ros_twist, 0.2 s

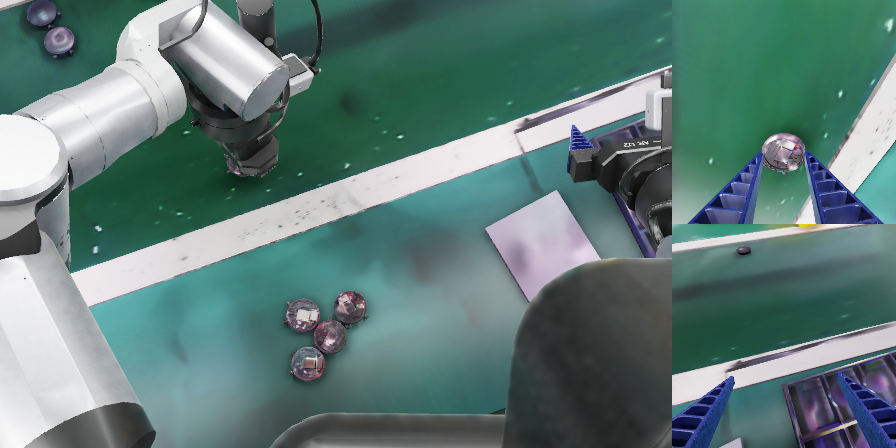R 434 -232 95, 79 9 -60, 12 -99 1, 103. L 416 236 28, 0 0 -100, -76 -65 0, 41. Camera 95 114 950, 24 0 -97, 0 -100 0

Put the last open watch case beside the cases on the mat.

right_twist: {linear: {x: 0.000, y: 0.000, z: 0.000}, angular: {x: 0.00, y: 0.00, z: 0.00}}
right_gripper: {position: 0.103}
left_twist: {linear: {x: -0.001, y: 0.005, z: -0.005}, angular: {x: 0.01, y: 0.00, z: 0.02}}
left_gripper: {position: 0.031}
